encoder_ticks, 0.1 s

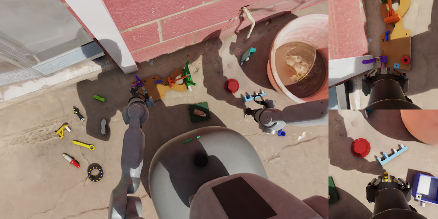R joints 0 33 -108 97 142 21 26, 219 -363 17, 17 -10 -98, -51 -86 0, 30. L joints 51 -70 -3 -77 64 20 44, 527 197 67, 53 0 -85, -85 2 -53, 18. Camera 312 99 1142, 5 -2 -100, -32 -95 0
2046,2427,820,3150,3659,2291,2348,30,2630,1251,2015,1175,2778,2281,2551,18

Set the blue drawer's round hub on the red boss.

2060,2412,815,3176,3650,2294,2362,31,2630,1251,2015,1175,2778,2281,2551,18
